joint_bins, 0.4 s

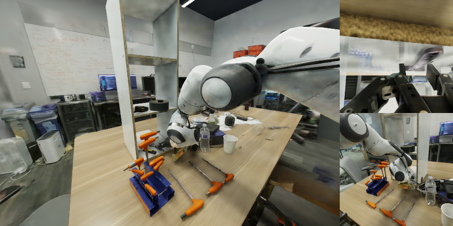R joints 13 60 -16 -85 147 149 -143, 806 13 35, 82 23 -52, -27 96 0, 37. Camera 159 370 501, 78 -56 -28, -58 -81 -1

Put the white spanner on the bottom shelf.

128 121 128 120 128 126 126 107
